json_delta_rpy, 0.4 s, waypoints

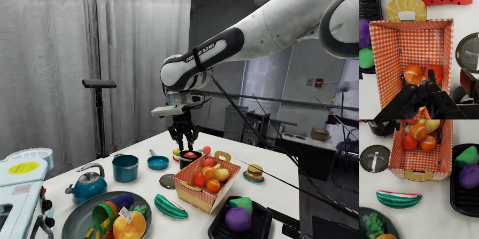R 645 -106 193, -24 0 -97, 97 -1 -24, 40. Camera 317 446 486, 53 -80 -27, -82 -57 7

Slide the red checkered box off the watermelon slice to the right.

{"arm": {"position": {"x": 1.9, "y": 0.3, "z": 0.4}, "rotation": {"roll": 0.4, "pitch": -1.0, "yaw": 0.1}, "grip": 0.44}}
